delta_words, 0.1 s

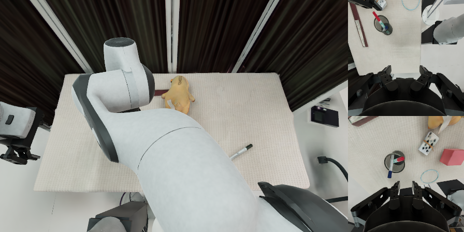R -154 649 210, -9 94 -34, 97 0 -25, 38. L -395 545 122, 0 100 -4, -5 -4 -100, 85. Camera 848, 1 93 36, 100 -2 0

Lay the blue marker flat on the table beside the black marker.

R left 34 up 7 away 14 ccw 1 tipright 1 open 1 L right 0
